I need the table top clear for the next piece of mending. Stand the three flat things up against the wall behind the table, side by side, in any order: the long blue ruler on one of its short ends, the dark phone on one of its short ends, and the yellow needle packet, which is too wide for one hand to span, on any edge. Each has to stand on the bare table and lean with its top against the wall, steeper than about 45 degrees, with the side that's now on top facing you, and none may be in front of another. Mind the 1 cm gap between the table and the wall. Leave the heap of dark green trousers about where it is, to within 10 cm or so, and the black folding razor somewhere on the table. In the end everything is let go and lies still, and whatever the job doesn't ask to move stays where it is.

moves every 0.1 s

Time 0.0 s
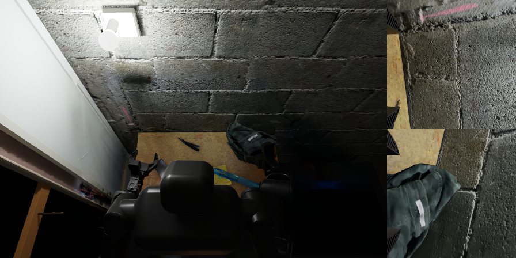C562 R579778368479558578596497528094e580764245 L439778367514526595599503484095e422755223

R500501499498498497466 L500501500497498499493
R500502499496497494466 L500502500495495498493
R498504497493494491470 L502502499493492497494e495505507
R496507494491491488484 L504507498490490496500e494509512
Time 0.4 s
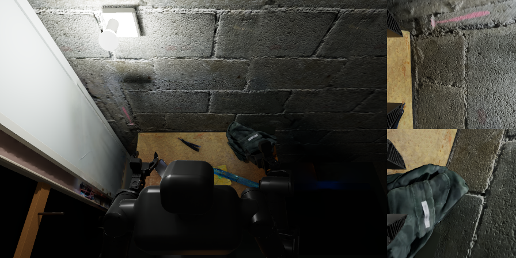C562 R579780366480567572594491534062e588762249 L439781366506536593600499494088e423757224

R494512490490490487500 L509510497489490496500
R492516487490490488500 L510513497489490496500
R491520484490489489500 L511518496489490495500e515516517
R491523482489489489500 L510520496489489495500e514514518
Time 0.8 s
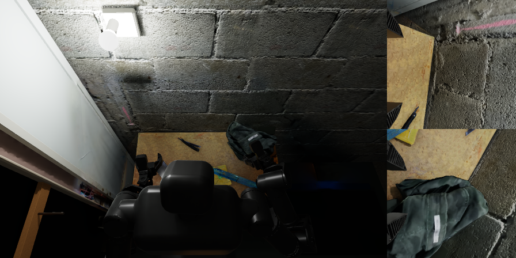C562 R576788360483580558585482550061e602754254 L442788363493552585599494511087e429762230

R491527480489489489500 L511525495489490496500
R490527480490488490500 L512527496489489496500
R494518487493493494500 L508517498493494497500
R495518487493494495500 L509516498494494497500e503506511
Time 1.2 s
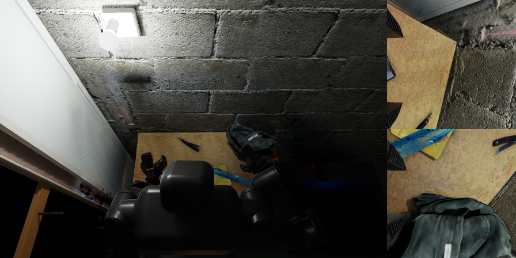C562 R572797354486588545575480563061e610747259 L445797361485564576596492525087e439766236

R492524484491491493500 L507525495491491497500e500508514
R494519487493493495500 L507520498493495498500
R494520487493492495500 L506519498493494497500
R493526484491489493500 L507527496490490496500e499508517
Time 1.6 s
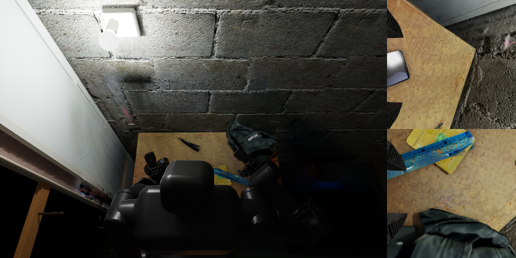C562 R569806348488594533565483574061e614743265 L448807359480573565593492537087e440769241

R494519488493492495500 L506520499493493498500
R495519489493492496500 L505519500493494498500
R495523487491490495500 L504523497491491497500e499507517
R497518489493493496500e505491523 L504518500494494498500e494505514
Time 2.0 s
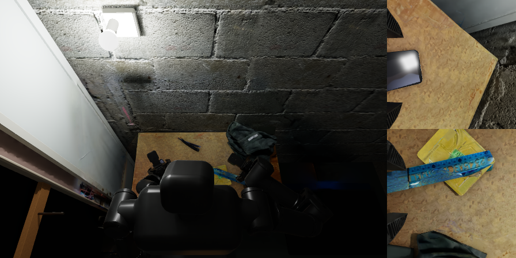C562 R566814342491598520555488583061e617740274 L449815358476581554587494548087e440772247

R497515493494493496500 L502515501494495498500
R499514496494492496500 L502516500493494498500
R498514495493493497500 L501514501494494498500e498505515
R500511497495495497500 L501511501495496498500e492504512
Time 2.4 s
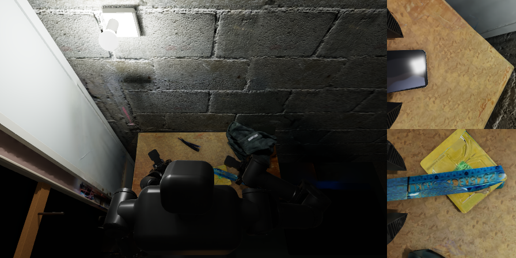C562 R565820340493599510546494589061e618737282 L450821358475586544583496555087e440773252

R500509499496495498500 L500509502496497499500
R500508499496495498500 L499507502496496499500
R502507500497496498500 L500506501496496499500e491503512
R501506499497497499500 L499506502497497499500e484503512
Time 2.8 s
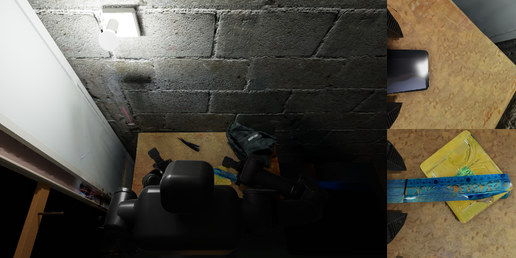C562 R564823339494600504540498592061e617736287 L450824358474589538580498560087e438774257

R501506499497497499500 L499506502497498499500
R501505500497496498500 L500506501497497499500
R501505500497496498500 L499505502497497499500e489501511
R501503500 L499503501e486501508
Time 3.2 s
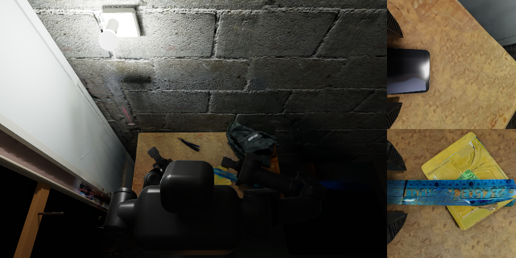C562 R565825338496600500535502594061e617736291 L450827358474591533578499563087e435775260

L498500502
hold
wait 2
R499502501500501500495 L501501501500500500494
R499505502501501500495 L501502501500500500494
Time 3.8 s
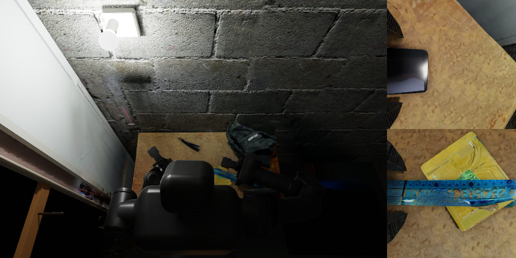C562 R564826338496600499536502593059e617736291 L450827358474591533578500563086e434775261

R498506502 L502502502500500500495
R498505501501500499500 L502502502e483499507
R499505501 L502503502e480499507
R499506500 L499505501
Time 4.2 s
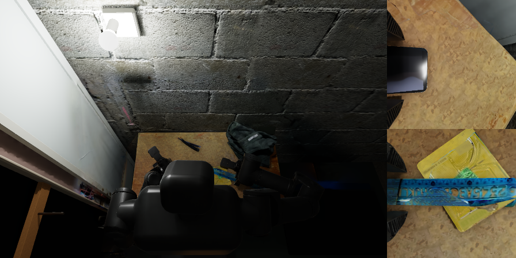C562 R564828339497600501536500593056e616737291 L450828359474591533578500563081e429775263

R500505501 L501504500
R499503499 L500503500
R500502500 L500502500e489499503
R500503500 L500503500e487499504
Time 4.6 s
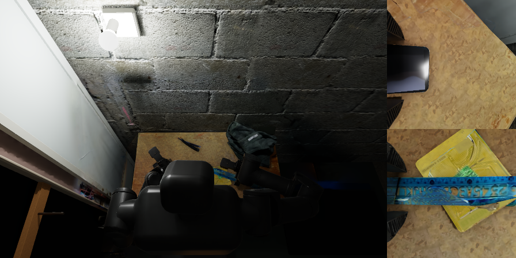C562 R564829339497600501536500593056e615738291 L450829359474591533578500563081e428775264

R500503500 L499502501
R499503499 L501502500
R499503499 L501502500
R499503499 L500503500
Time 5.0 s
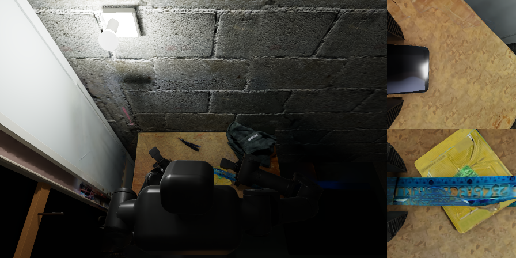C562 R564830339497600501536500593056e615738291 L450830359474591533578500563081e426775265

R500503500 L500503500e491499503
R500503500 L500502500e490499504
R500503500 L500502501
R499503499 L500502500
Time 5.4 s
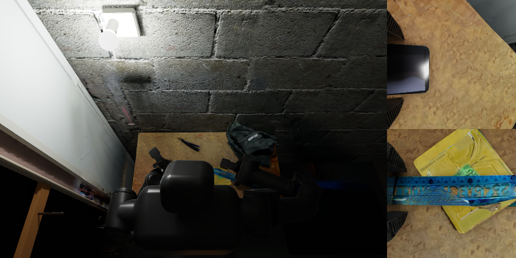C562 R564831339497600501536500593057e615739291 L450831359474591533578500563081e424774266

R500500500 L500500500
L500500500
R500499500
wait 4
R500499499500500500460 L500499500500500500460
R500499499500500500460 L500499500500500500460
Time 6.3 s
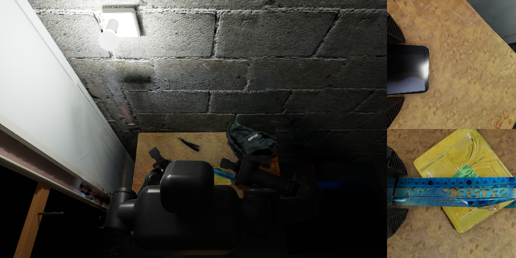C562 R564830339497600501536500593047e615738291 L450831359474591533578500563074e424774266

R501500500500500500460 L500499500500500500460
R501501500500500500460 L500500500500500500460
R501501500500500500460 L500500500500500500460
R501501499500500499460 L500500500500500500460
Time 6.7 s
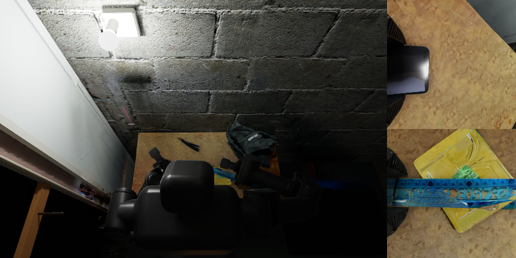C562 R564830339497600501535500594045e615738291 L450831359474591533578500563072e424774266

hold
hold
hold
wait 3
R500493501502503502490 L499493500502501501490
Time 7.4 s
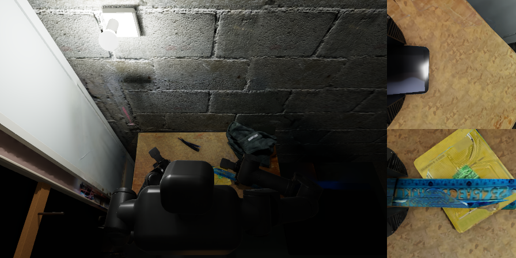C562 R564830339497600501536500593045e615738290 L450830359474591533578500562072e423774265

R499486502505505504490 L497487500505503502490
R494474510509508506490 L491479498510505504490
R488467514511511508490 L485474495512507504490
R484468520511510508490 L482477493511507504490
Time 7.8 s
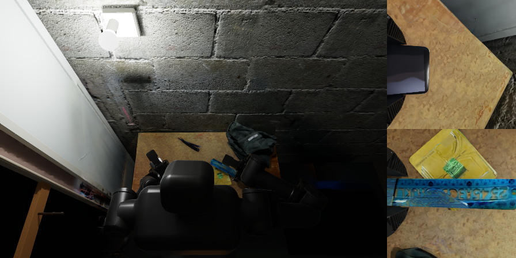C562 R561820344490598515547492588045e616740283 L446822358473584548583495556072e416771259

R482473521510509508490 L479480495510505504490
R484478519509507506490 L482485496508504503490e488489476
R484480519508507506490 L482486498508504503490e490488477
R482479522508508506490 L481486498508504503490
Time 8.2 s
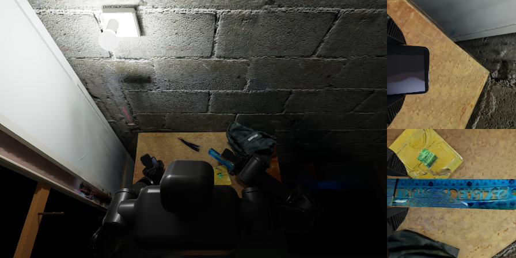C562 R554811352483594529557486581045e612746280 L438816358473575560587492549072e408765250

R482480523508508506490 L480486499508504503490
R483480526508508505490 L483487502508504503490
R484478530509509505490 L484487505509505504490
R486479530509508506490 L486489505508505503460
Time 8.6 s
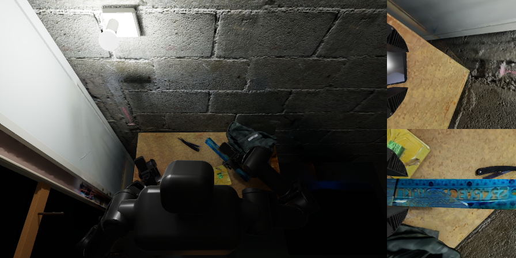C562 R547803362480589542567482572045e609749284 L431810360475566571590490541044e400759246

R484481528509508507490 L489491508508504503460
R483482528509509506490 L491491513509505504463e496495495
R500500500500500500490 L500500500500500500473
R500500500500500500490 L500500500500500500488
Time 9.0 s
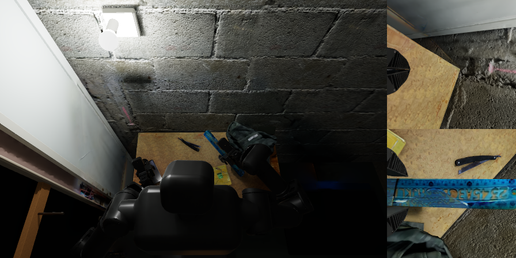C562 R543799368478584549572480566045e605753286 L429808362476560576592490537000e398757244

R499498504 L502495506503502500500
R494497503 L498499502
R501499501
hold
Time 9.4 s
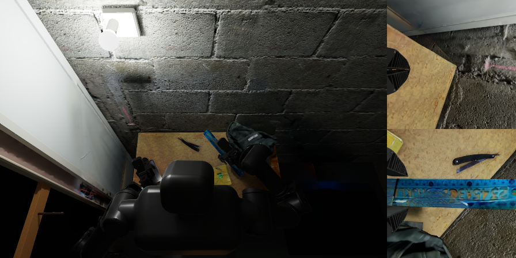C562 R542799369478584550573480565045e604754286 L429807363477559578593489536000e398758245

R501499501
R501499501
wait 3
L501504499494499498540
L503507497487498496540
L504507499486497496540
L505511498487497496540
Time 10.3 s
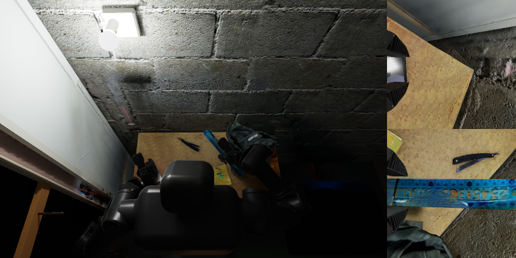C562 R542799369478584550574480565045e604754285 L431812360478574564591492540042e399760249

L506518496486497496540
L506520496486497496539
L504511499492498498525
L502509500494499498513
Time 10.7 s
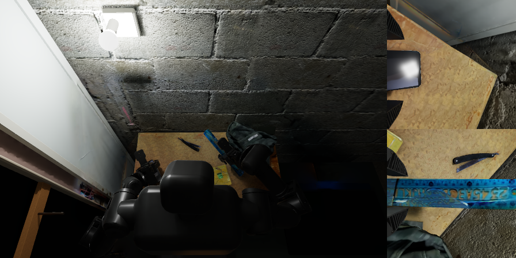C562 R542799369478584550574480565045e604754285 L433819358480584550590495544085e403765255

L504513497492499497505e513509508
L502512498492498498500e515510508
L503509499494498498500
L501507500495499499500
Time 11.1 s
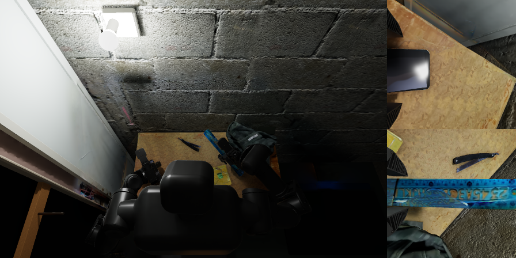C562 R542799369478584550574480565045e604754285 L434824356482590540589498546088e407767258

L501506500495499499500
L501506500495499498500
L501506500494499498500
L500507500494498499500
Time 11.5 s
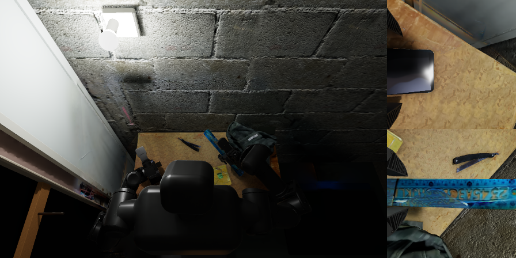C562 R542799369478584550574480565045e604754285 L434827356483593532588500548088e408768262

L501504502497499499500
L501501501
hold
hold
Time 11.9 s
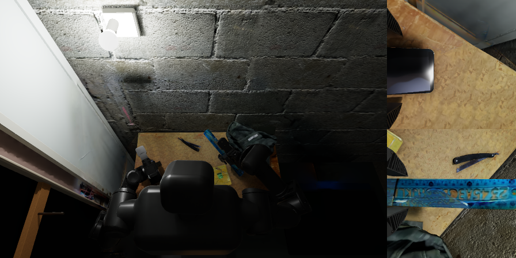C562 R542799369478584550574480565045e604754285 L435827356484594530588500548088e408769263

hold
L502502501500500500494
L502505502500500500494
L502505502500500500495
L502505501
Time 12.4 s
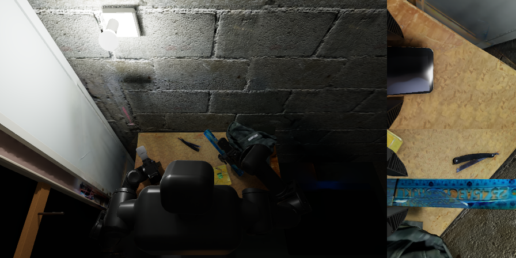C562 R542799369478584550574480565045e604754285 L435829356483594530588500548082e409769264

L502506500
L502507500
L501507499
L501505499
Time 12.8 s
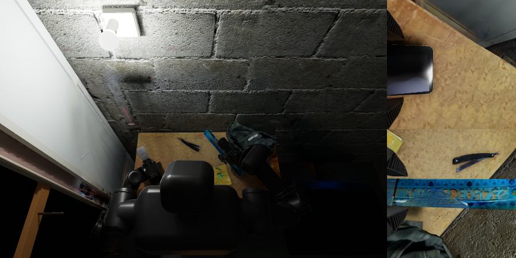C562 R542799369478584550574480565045e604754285 L435831357483594530588500548082e409769264

L501504499
L502503500
L502503499
L501503500
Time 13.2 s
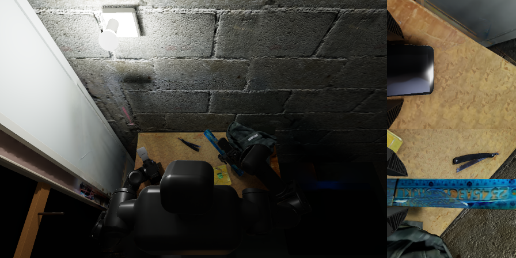C562 R542799369478584550574480565045e604754285 L435832356483594530588500548082e409769264

L501503500
L500500500
hold
hold
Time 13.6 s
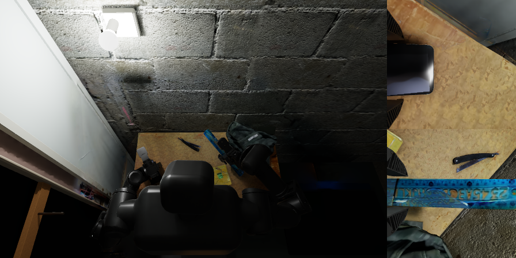C562 R542799369478584550574480565045e604754285 L435832357484594530588500548083e409769264

hold
hold
L500498500500500500460
L500496500500500500460
L498498500500500501460
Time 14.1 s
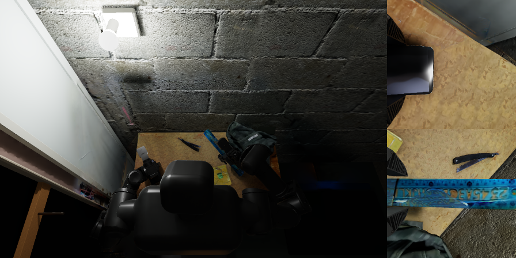C562 R542799369478584550574480565045e604754285 L435831357484594531588499548072e409769264

L499501499500500501460
L499501499500500500460
L499501499500500500460
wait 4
R500499501500503502490 L499494500503501501490
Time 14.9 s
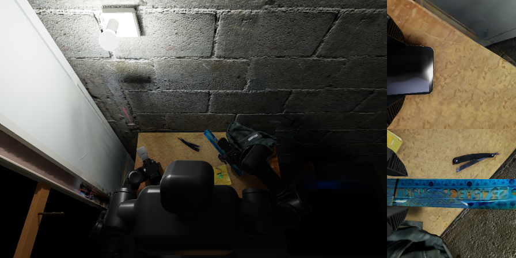C562 R543799369479583551574480564045e603755285 L435831357483593531588500548072e408769263

R500499501501506503490 L499486500507503502490
R498498502502509505490 L497474503512505503490
R498496503502512507490 L494467505516506504490
R497493506503513508490 L493467508517506504490
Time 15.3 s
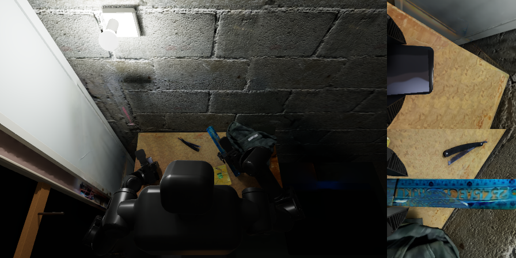C562 R542797371480580557584484552045e597760281 L432821358481585549591497541072e403765256

R497491509504513508490 L494470509517507504490
R495489511506512508490e491507490 L496473515517507504490
R495488514507512507490e499501492 L499476519516506504490
R498491516507511506490 L505479526516506504490e500499497
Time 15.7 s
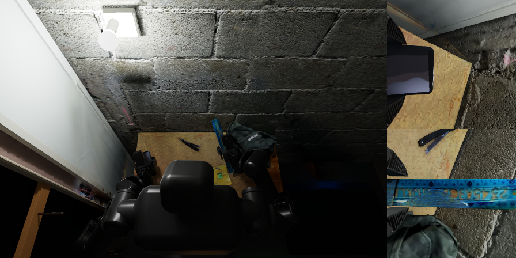C562 R542791377485571568594488533045e592764276 L430811366482569570595494531072e398760250

R493491517508509507490 L510481530517507504490
R495495508504505504490 L508489519510504501490
R494497507504503504490 L510493520508503501490
R495494515507505504490e502499498 L513490530512504502490
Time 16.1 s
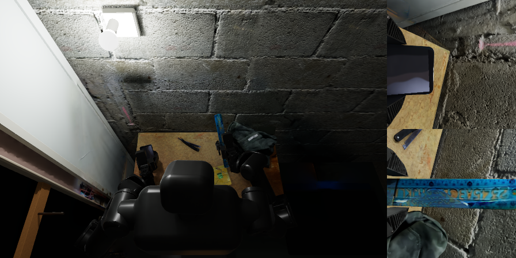C562 R540788383487563577597492523045e590765274 L434807375484556582597494523072e400762252

R494496513506505504490e500500499 L515490530511504502490
R496498513506505503490 L516493529510504502490
R496497515507505503490 L519493533511505502490
R493499515507504504490 L520494534511505502490
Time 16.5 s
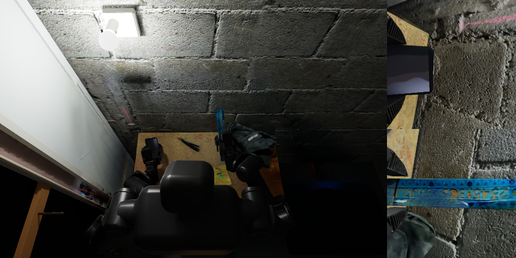C562 R540785390491553584599494514045e589766273 L440805387488542590599495516072e404766259

R495500509503502503490 L512494521507502500490
R495502509503502502490 L513495521507502500490
R496499517507503503490 L517496529510503502490
R494501518508503503490 L521496534510504502490
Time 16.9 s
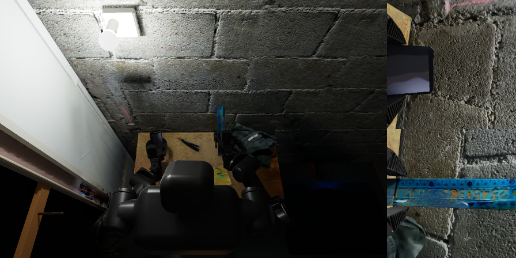C562 R539785396494545589600496509045e587767273 L446805397491531595599495511072e409769265

R496502510504502502490 L513497522506503501490
R495504511505502502490 L513496522507503501490
R497502517507503502490 L515498526510503502490e520508519
R495506514506502502490 L517498527509503501490e521508521
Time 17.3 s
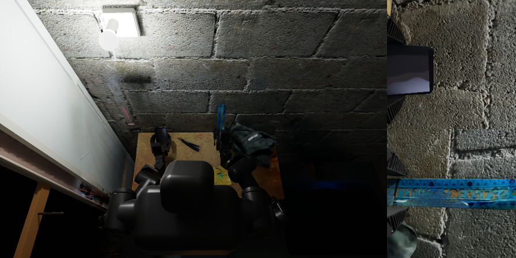C562 R539785402497537593600497504045e584768274 L452805406495521598600497506072e415772272

R496503512505502502490 L512499522507503501490
R496505511504501502490 L509498519507503501490
R497503512505501501490 L507499516507502501490
R498504510504501501490 L506499513506502501490
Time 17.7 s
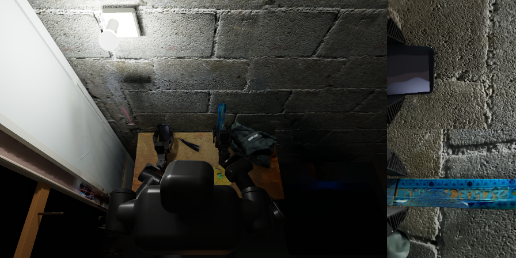C562 R539786407499529596600499501045e582769275 L455807412498512599600499502072e420774278

R497504508503501501490 L505498511505502501490
R498503507 L504497510504501500490
R497503506502500501490 L505497509504501500490e500498514
R497501506503500501490 L505497508504501500490e498498515
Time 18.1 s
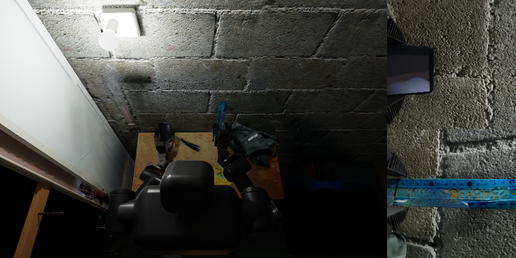C562 R539787410500526597600500500045e580770276 L456807415499506600600500501072e422774283

R497503505502501500490 L504497508503502501490
R497502505 L504498507503501501490
R497501503501500501490 L503498505
R498500502 L503499503
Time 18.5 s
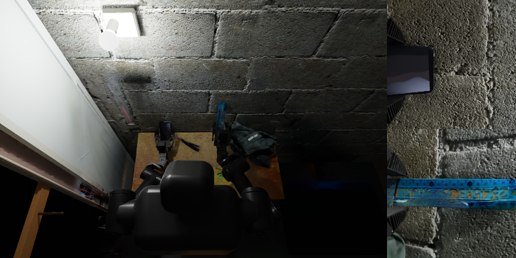C562 R539787411501523597600500499045e579770277 L457807417500503600600501500072e423773286

R498501500 L502498502
R498501500 L502498502
R498500500 L502498502
R498500500 L502498501
R498501500 L502498501
L502498501
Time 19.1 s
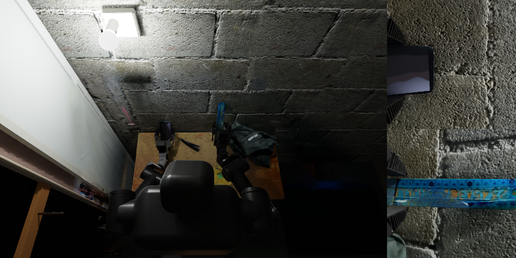C562 R538788411501524597600500499045e578770276 L457807417500503600600501500072e423773286

L502498501
hold
hold
hold
R500500500500500500516 L500500500500501500517
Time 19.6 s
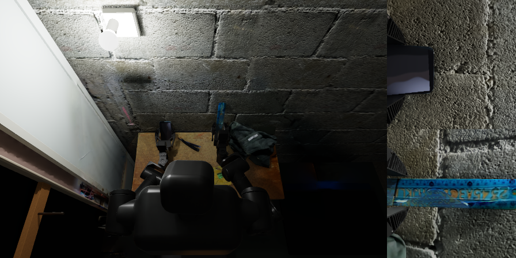C562 R538788411501524597600500499045e578770277 L457807417501503600600501499072e423773286

R500501500500500500516 L500501500500501500517
R500501500500500500514 L499500500500500500515
R500501500500500500507 L498503499500500500508
L498503499
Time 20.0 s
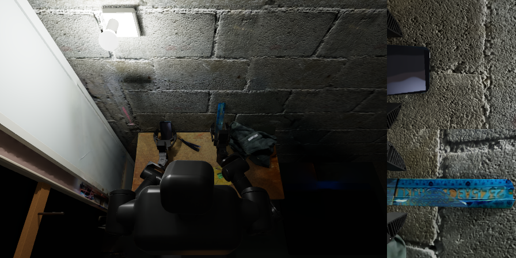C562 R538788411501523597600500499060e578770277 L457806417501502600600500499088e423773286

L499504499
L500502500
hold
hold
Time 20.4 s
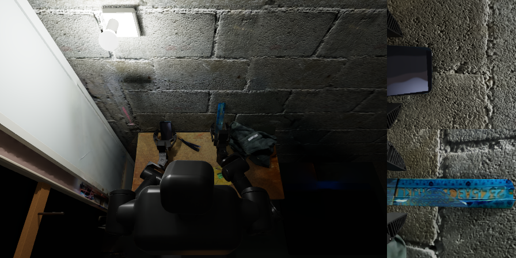C562 R538788411501523597600500499060e579770276 L457807417501503600600501499088e423773286

hold
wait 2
R500499493497499500500 L501500493496500499500
R500499487493498501500 L502501486492500497500
R505498479489497501500 L506500475489501496500
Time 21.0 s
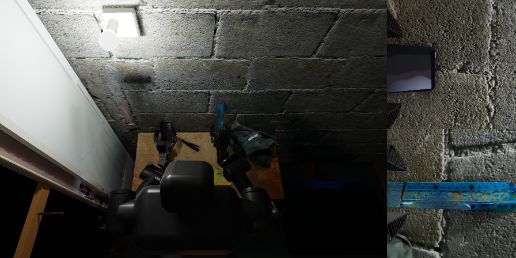C562 R537789407498531595600502502060e580770275 L458808413502511599600498499088e420773282

R506497472487496501500 L511500467486501495500
R506495481492497500500 L509498476490501497500
R506498483493498501468 L512497478491501497460
R507504477490497501468 L514501473489501496460
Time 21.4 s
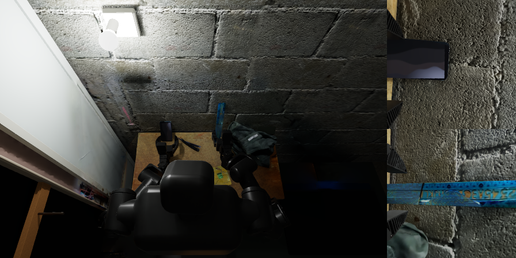C562 R538789398492545589600505507045e585768272 L463808402504528596600492498075e414772274

R508503479491497500475 L517499474490502496460
R509503480491498500491e503499492 L517501475490501497461
R508505478490497501500e501499492 L520500473489500497476
R509505478490497501500 L522502471489501496486
